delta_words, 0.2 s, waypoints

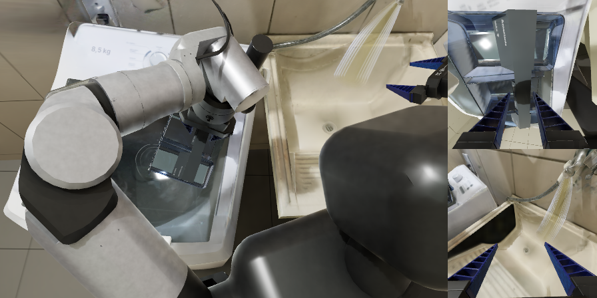R 465 578 462, -55 57 61, 74 0 67, 103. L -42 626 311, -19 97 12, 94 22 -28, 49. Camera 988, 2 92 40, 100 -2 0

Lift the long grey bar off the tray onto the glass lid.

L tipaway 0 close 43
